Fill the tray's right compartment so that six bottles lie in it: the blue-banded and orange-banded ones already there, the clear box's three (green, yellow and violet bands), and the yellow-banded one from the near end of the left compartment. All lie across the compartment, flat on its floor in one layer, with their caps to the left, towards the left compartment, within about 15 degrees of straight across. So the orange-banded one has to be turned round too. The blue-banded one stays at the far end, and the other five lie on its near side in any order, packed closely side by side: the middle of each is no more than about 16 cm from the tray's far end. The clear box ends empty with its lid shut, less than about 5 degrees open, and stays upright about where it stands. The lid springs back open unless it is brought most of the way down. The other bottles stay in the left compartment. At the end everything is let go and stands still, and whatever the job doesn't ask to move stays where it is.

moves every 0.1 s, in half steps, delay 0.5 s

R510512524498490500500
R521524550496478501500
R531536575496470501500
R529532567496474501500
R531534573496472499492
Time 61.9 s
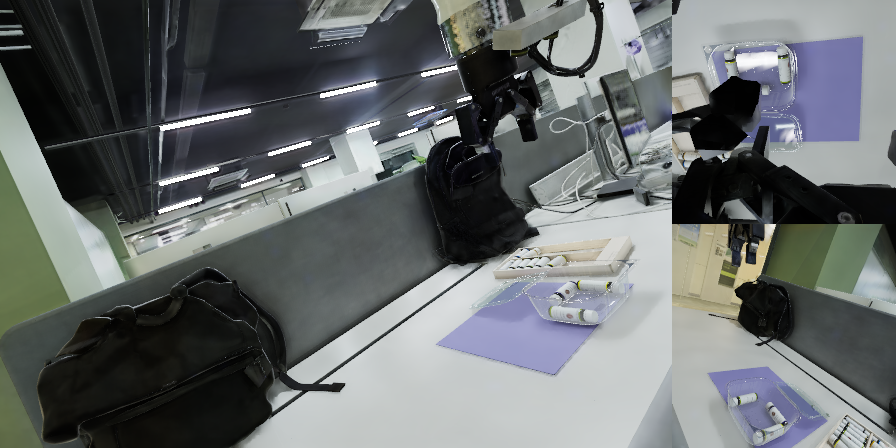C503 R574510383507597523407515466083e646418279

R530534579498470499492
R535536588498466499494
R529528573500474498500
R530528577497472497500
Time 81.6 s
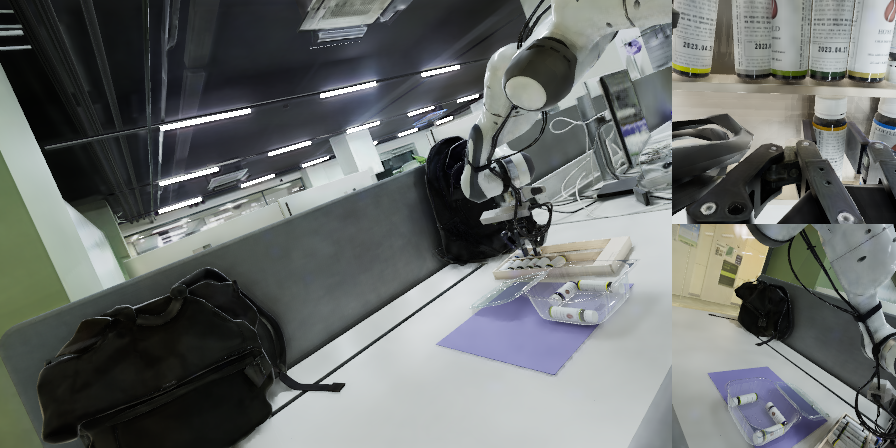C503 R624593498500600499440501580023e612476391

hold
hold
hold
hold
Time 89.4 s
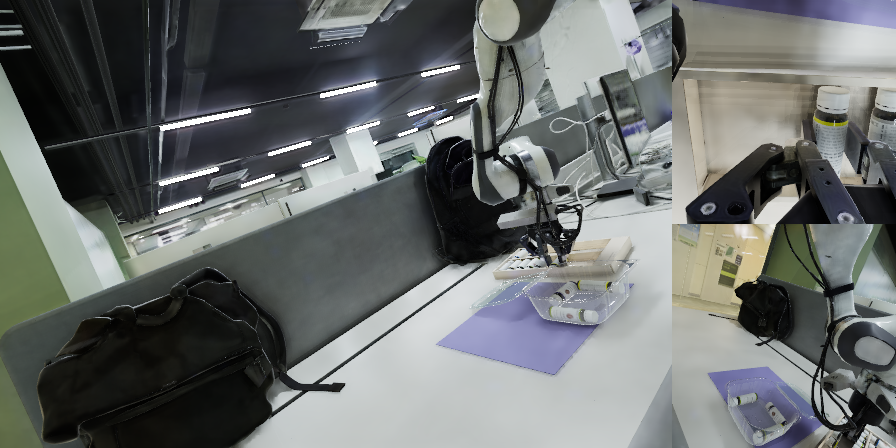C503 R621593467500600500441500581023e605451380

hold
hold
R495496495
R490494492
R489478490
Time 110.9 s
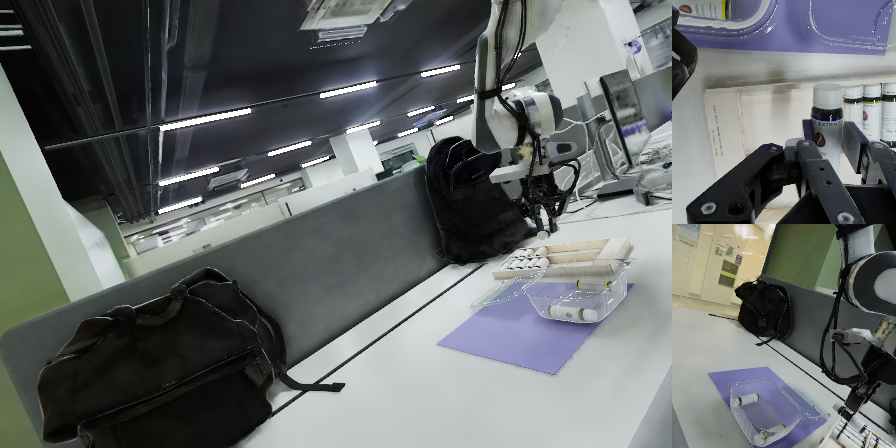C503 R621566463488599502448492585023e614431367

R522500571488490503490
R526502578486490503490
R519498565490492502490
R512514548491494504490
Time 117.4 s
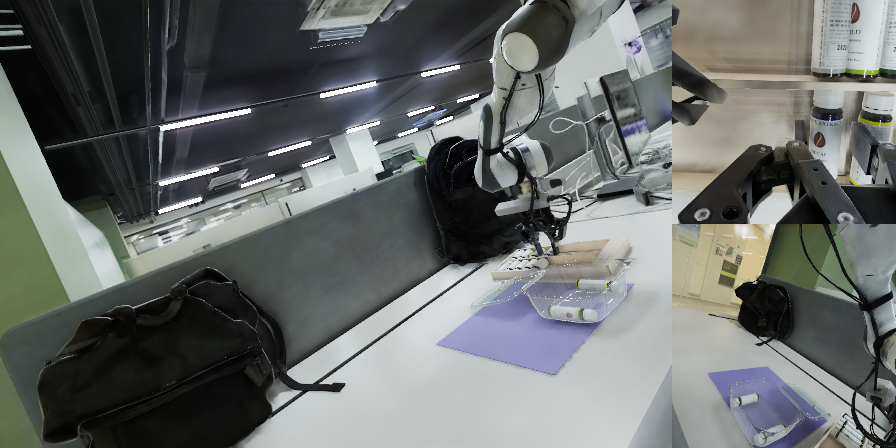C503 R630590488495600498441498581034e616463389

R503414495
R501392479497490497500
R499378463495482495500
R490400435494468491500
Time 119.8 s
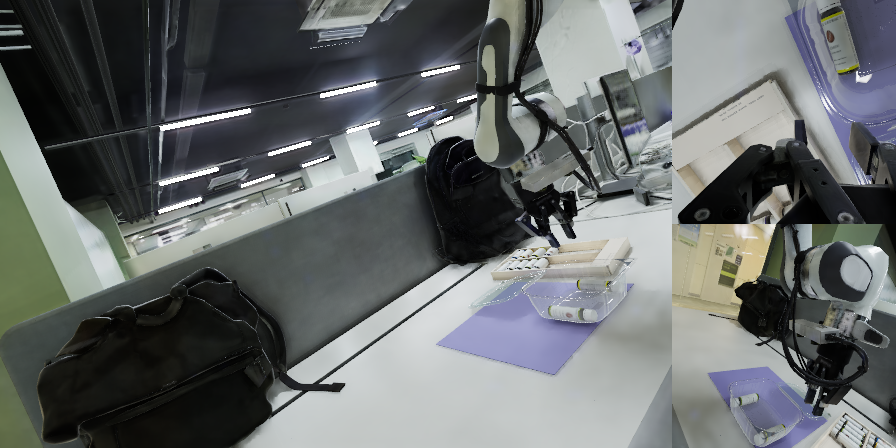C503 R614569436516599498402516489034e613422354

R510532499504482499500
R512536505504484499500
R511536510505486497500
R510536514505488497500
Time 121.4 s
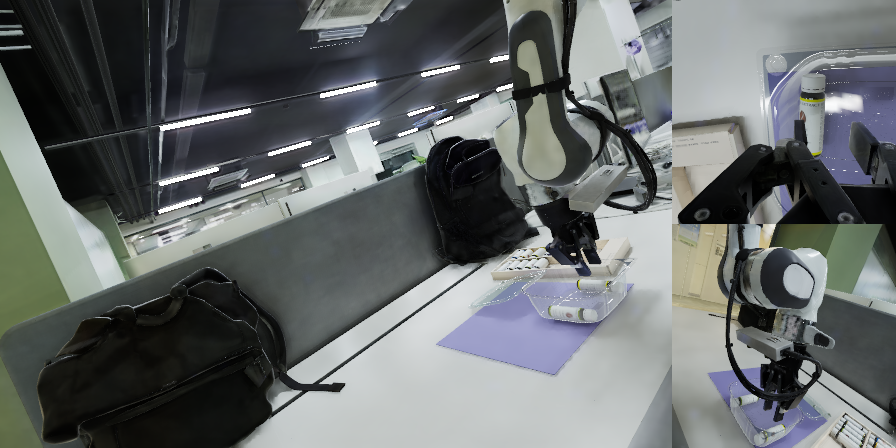C503 R611580419518598506410519461034e610422352

R510506522
R508504516
R504500507
hold
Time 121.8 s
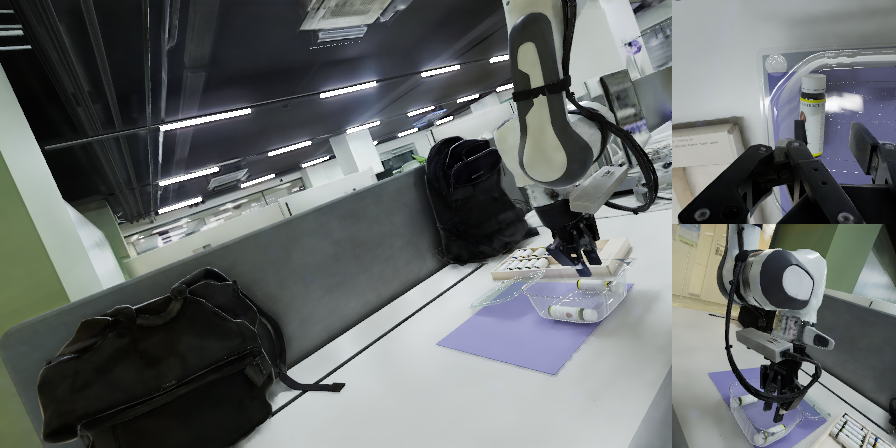C503 R611580419518598507410519461034e609422352

hold
R497496497
R497496497
R497496497
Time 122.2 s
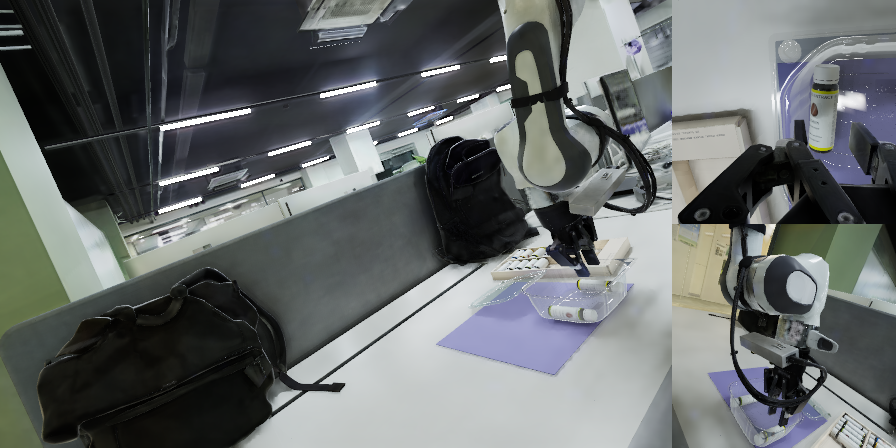C503 R612581423519598508411521460034e608424354

R497496497
R497496497
R497496497
R497496497
R497496497
R499514494500498502500
R499528494500496502500
R500540492
R502544491500496500500
R505544495
R505542497
R506532499
R504530501
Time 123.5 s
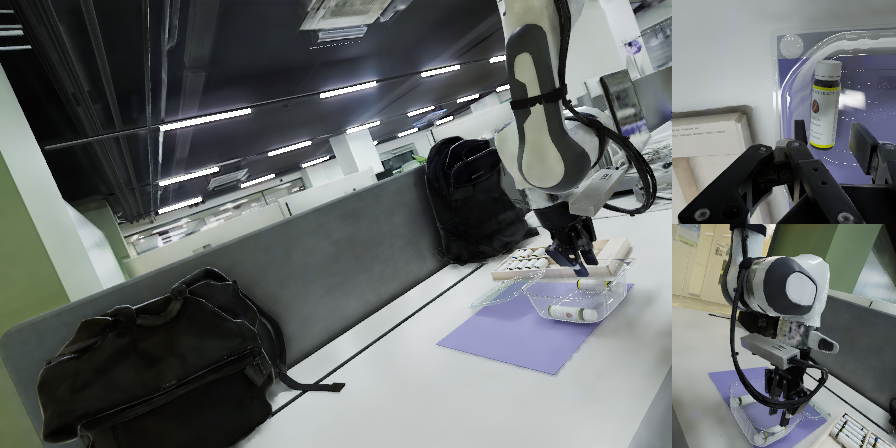C503 R612582423518598509411520459034e608425355

R503530503
R503526503
R503530503
R501532506
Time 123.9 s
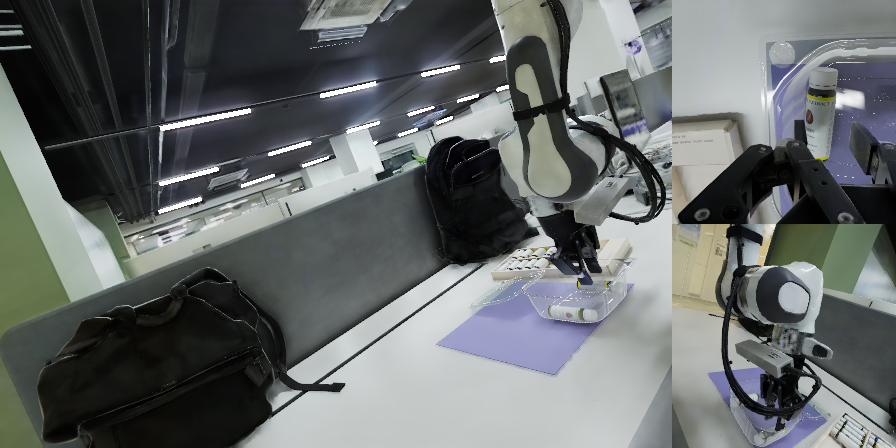C503 R612586422519598509412521458034e606427357

R501528506
R502524508
R502520508
R502518508
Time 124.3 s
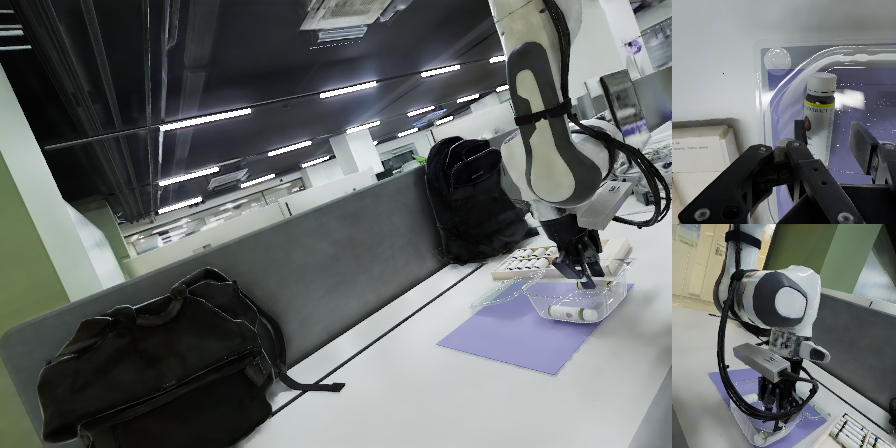C503 R612588421518598509412521458034e605428358

R502518508
R502516508498500500466
R503516505498500500466
R501514504500500500469
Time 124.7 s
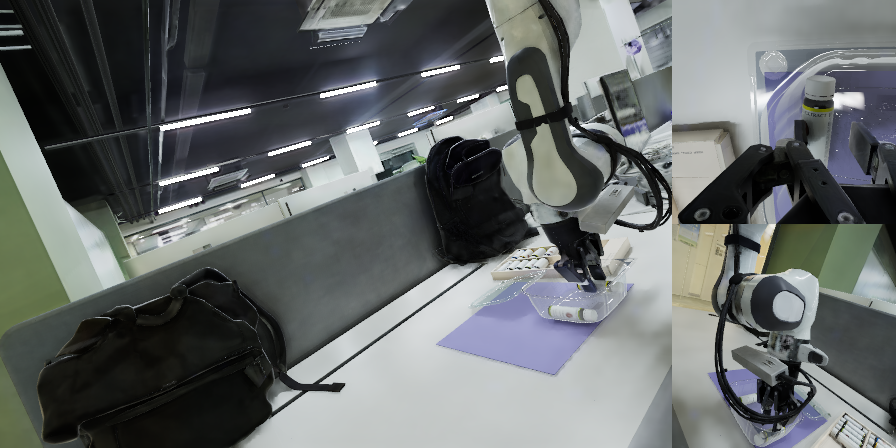C503 R612589421519598509412521458034e604429360

R500510500500500500478
R500506498500500500478
R500506498500500498478
R500506498
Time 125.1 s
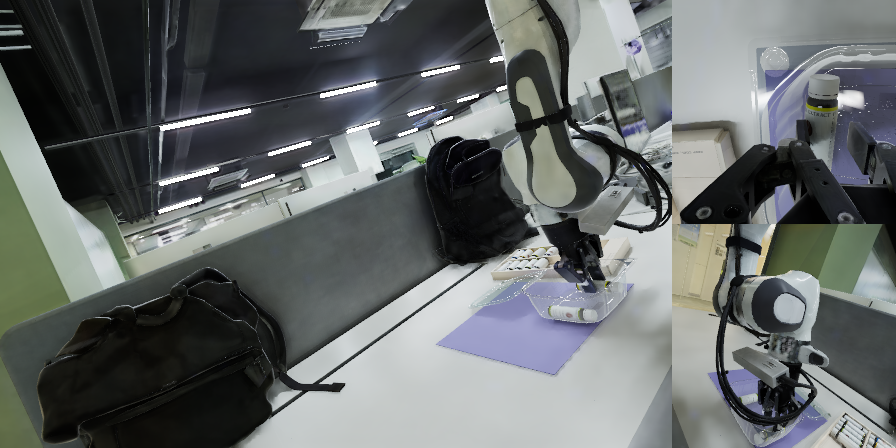C503 R612590422518598509412520458027e604430360

R500506498
R500506498
R500506498
R500506498
R500506498
R500506498
R500504498
R500504498
R500504498
R500504498
R500504498
R500504498
R500504498
R500504498
R500504498
R500504498
R499504496
R497502497
R495500495500500500514
R495500495
R493498496500500500516
R493494496500500500509
R492494500
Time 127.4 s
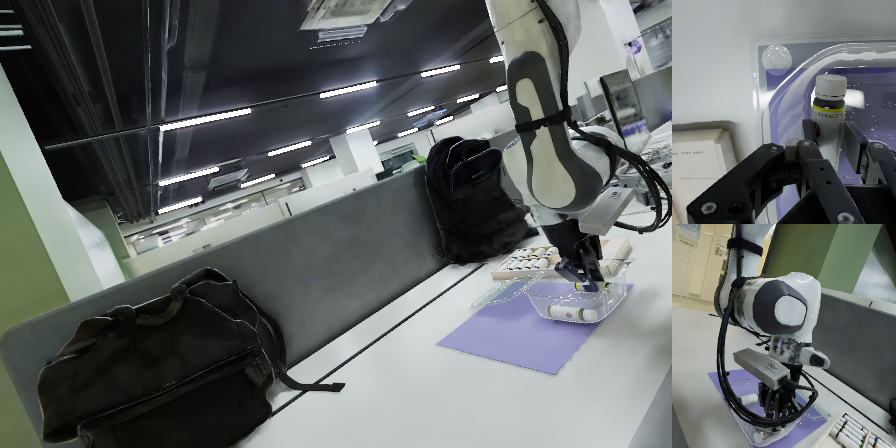C503 R612590422518598509412520458022e604430361

R494494500
R494494500
R496492499
R496492499
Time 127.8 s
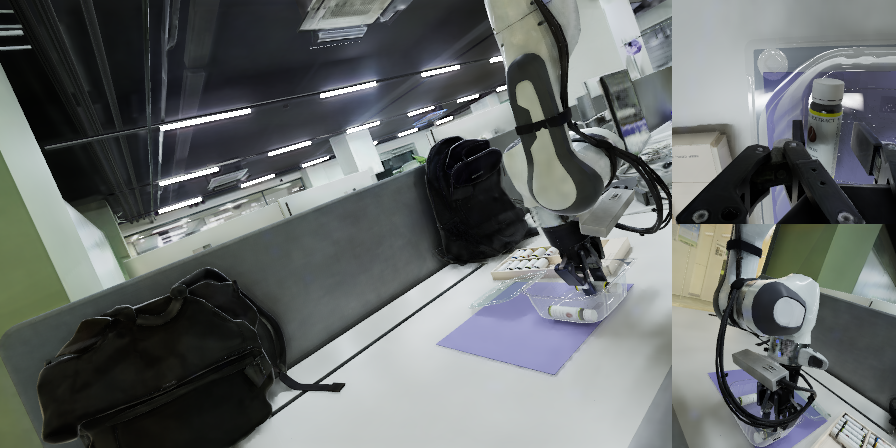C503 R612592421518598508412520457038e604431361

R496492499
R496492499502502500462
R496492499502502500462
R496492499502502500465
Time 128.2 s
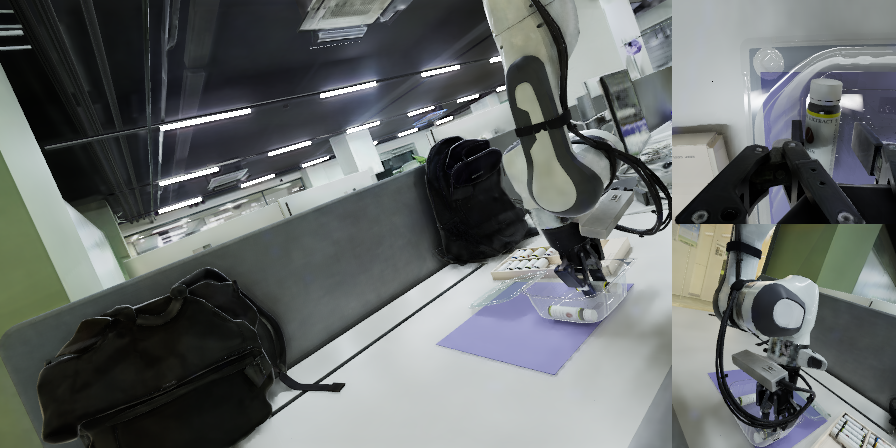C503 R611592421518598508412520457038e604431362

R492496492500500500475
R491498490500500500478
R496498491500502500478
R500498492500502500478
R504498493
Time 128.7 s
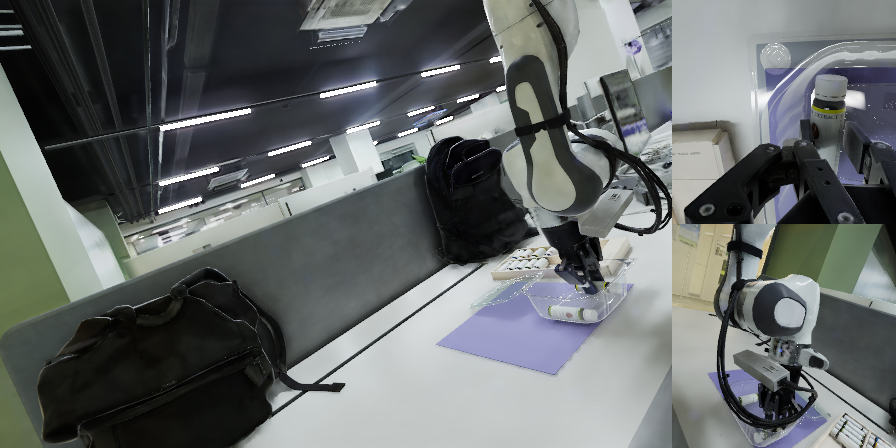C503 R612591422519598509412521458024e604431361

R504498493
R505498495
R505498495
R505498495
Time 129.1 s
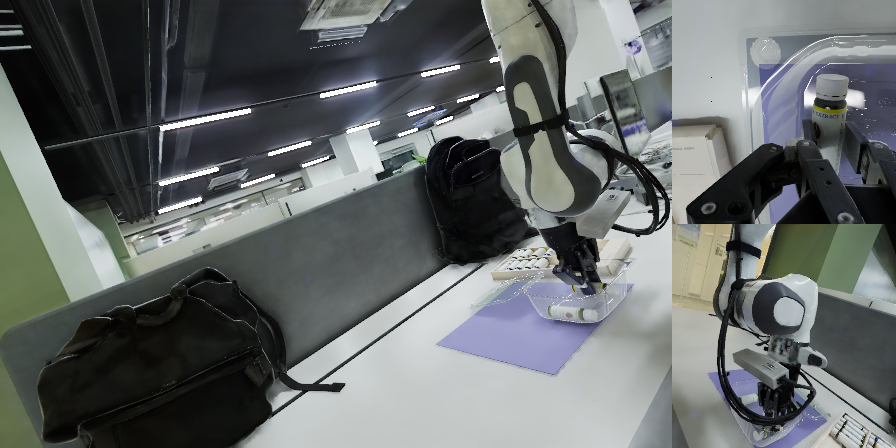C503 R610591422518598510412521457023e603431361

R505498495
R505498495
R503498497
R503498497
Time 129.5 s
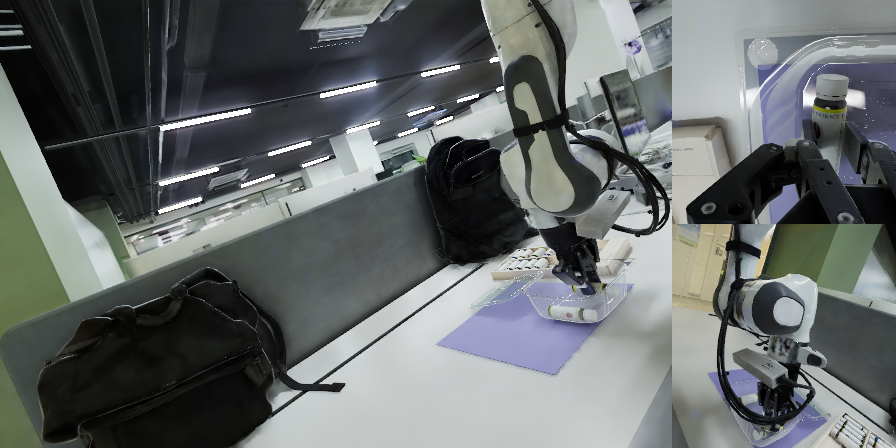C503 R610591422518598510412521458023e603431361

hold
hold
hold
hold
hold
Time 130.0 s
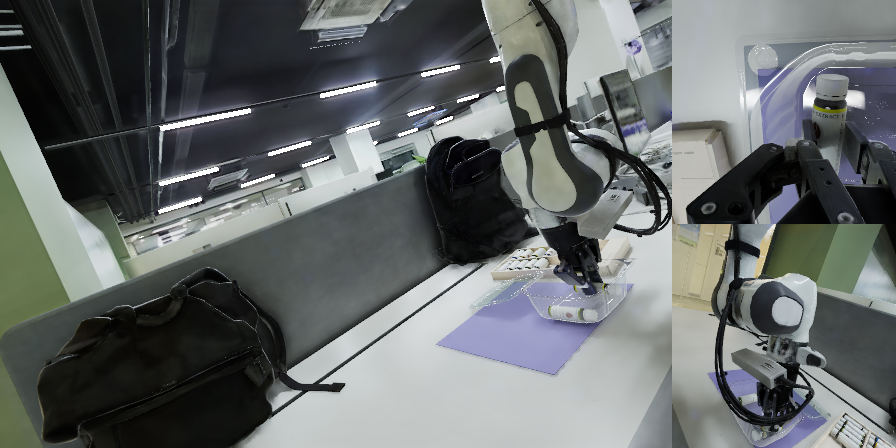C503 R611591421518598509412521458023e603431361

hold
R494496500
R487492497
R487472497
R487450497
R487408499
R486372501
R493348514499510504490
R500336523498518507490
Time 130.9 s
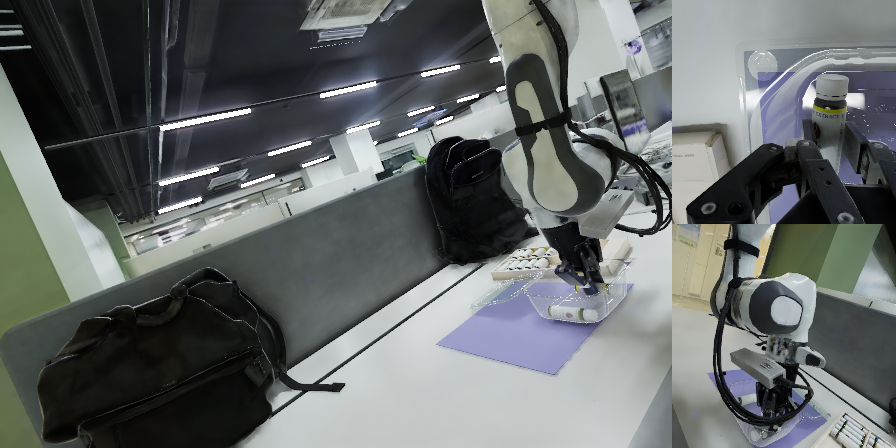C503 R611591420519598509412521457022e603430359

R513368542496532507490
R524402564496542507490
R529444583494548508490
R532478595493552506490
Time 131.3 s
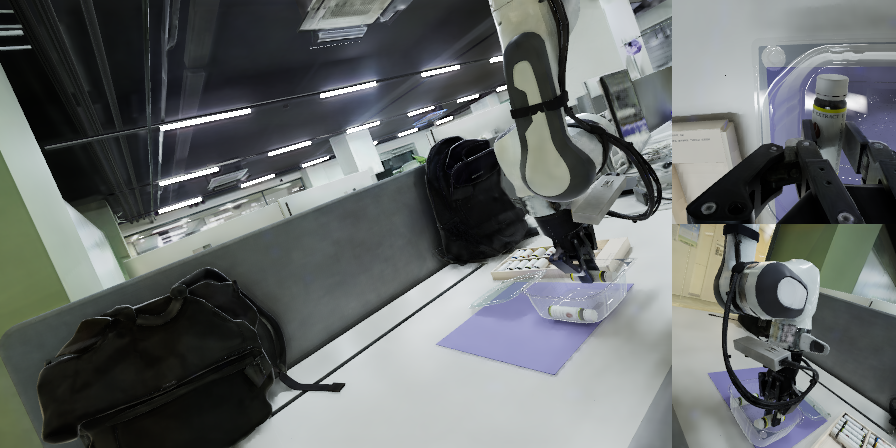C503 R610579421521597508412522458022e607423352

R534498603493554506490
R534510609493552504490
R532516611493552504490
R531518614493554504490
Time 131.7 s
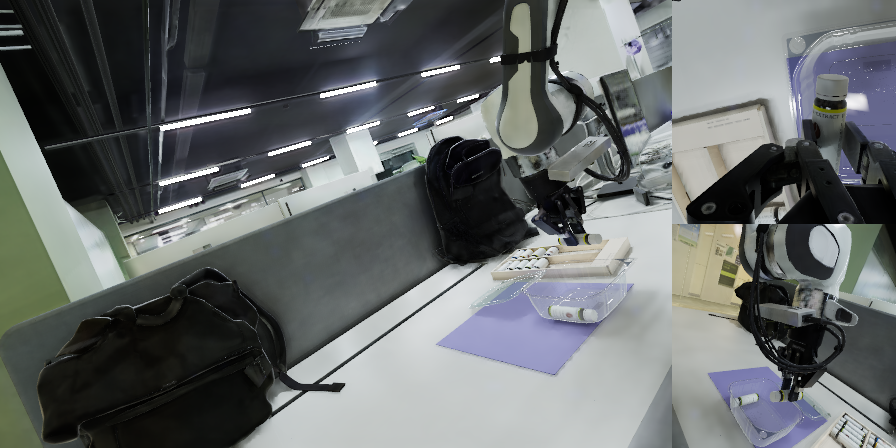C503 R613564424518598503406518472022e616416343

R529518614493554506490
R527518615494554508490
R527518615494554510490
R527518615494556510490
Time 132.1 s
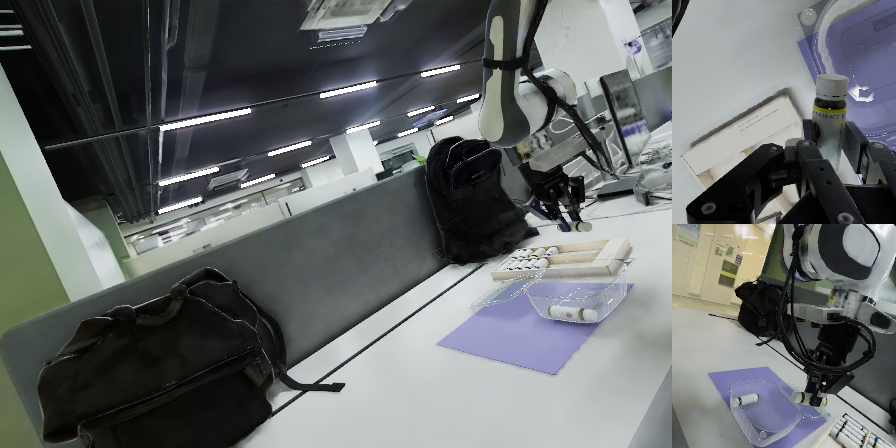C503 R620561436512599494401512502022e615420350

R528518617496556509490
R526520617497554511490
R526520617497554511490
R525520615497554513490
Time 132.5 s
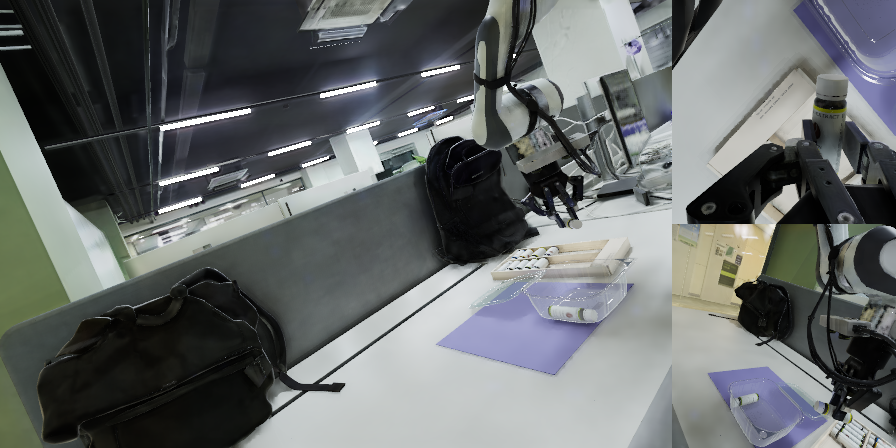C503 R626562448506599488405509529022e613426360

R525528615499554513490
R523534616499554513490
R513532592499538511490
R504548571498524509490
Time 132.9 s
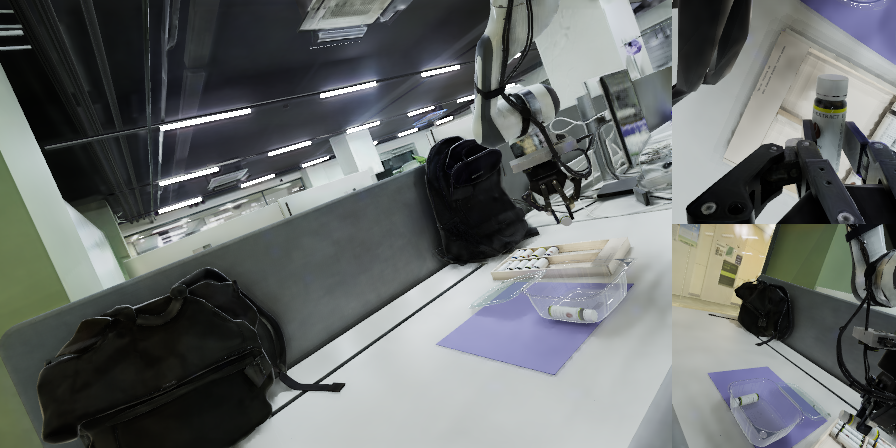C503 R632563461498599486416505555022e615434370

R493558553498516509490
R488560544498512509490
R487556538498508509490
R491548537498506509490
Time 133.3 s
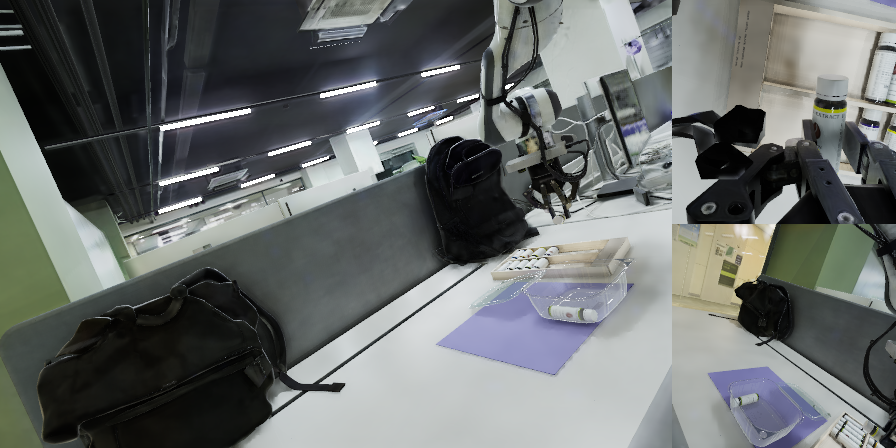C503 R638565473489599488433502575022e618442378

R491538537500506506490
R492532535500506506490
R489526532500506506490e524534521
R489524530500504508490e523530519
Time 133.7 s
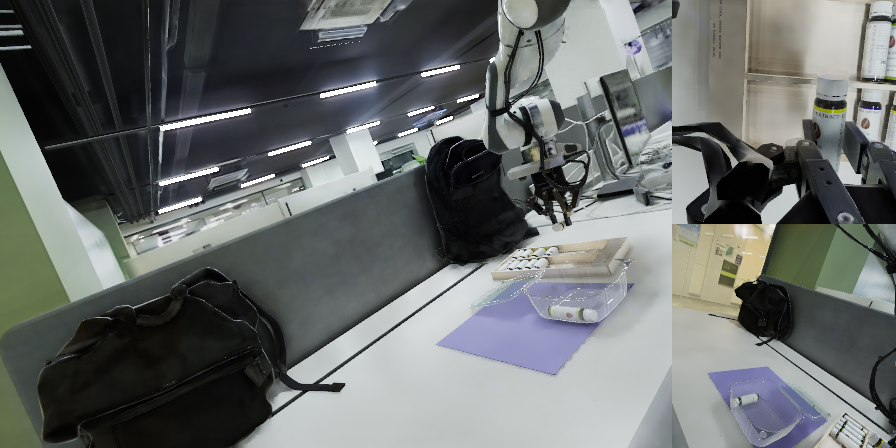C503 R638572476487598487438502578022e619448382

R490524527501502506490
R494526526
R492522527
R490516527
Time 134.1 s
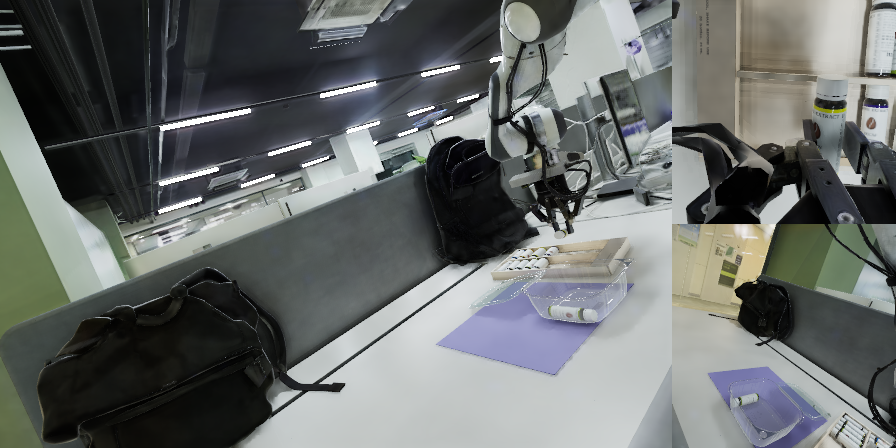C503 R639577477486598487440502580022e620453385

R490512527
R493510529
R494510526
R494510526
